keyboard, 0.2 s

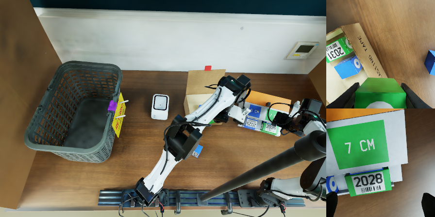R 610 801 433, 21 87 45, 90 0 -43, 89. L 278 739 431, 12 99 12, -35 15 -92, 43. Camera 940, 3 84 54, 100 -4 0

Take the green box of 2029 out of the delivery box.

L> d11 f11 s17 i2 e5 j6 x5
